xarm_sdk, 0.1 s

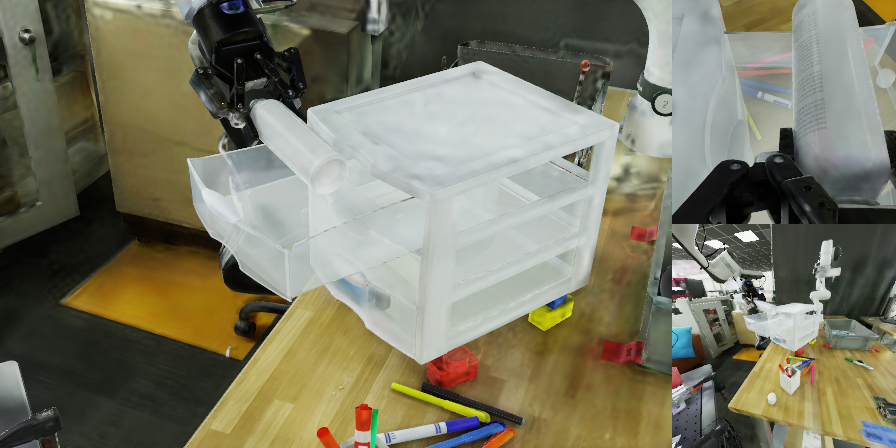R 523 182 339, 8 -75 -66, -99 -11 1, 51. Camera 188 -630 760, 39 75 -53, 89 -46 0
arm.set_servo_cartesian([523.2, 182.3, 338.6, 179.5, -48.8, -83.2])
arm.set_gripper_position(515)

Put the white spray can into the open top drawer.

arm.set_servo_cartesian([523.8, 182.5, 327.4, 179.3, -48.5, -83.1])
arm.set_gripper_position(103)
